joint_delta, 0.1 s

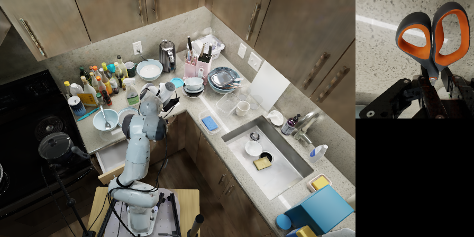R joints -16 38 8 -96 31 144 -80, 735 -55 226, 29 32 -90, -74 67 0, 25. Camera -315 -212 1604, 55 0 -83, 1 -100 1

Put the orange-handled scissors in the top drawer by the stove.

R500387501354499519499475
